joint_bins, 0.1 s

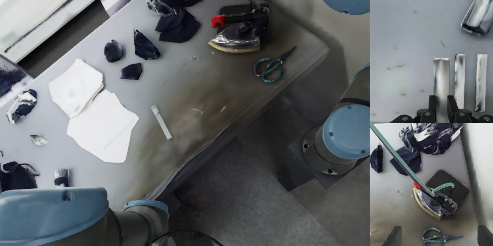R joints -73 -54 -111 -79 82 16, 374 -373 428, 48 -2 -88, -2 -100 2, 88. L joints -34 -83 -136 -51 92 52, 306 532 86, 0 0 -100, 7 -100 0, 17. Camera -1 -1 864, 39 -2 -92, -56 -80 -22

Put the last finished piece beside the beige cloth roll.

128 128 128 128 128 128 255 128 123 125 135 128 128 0
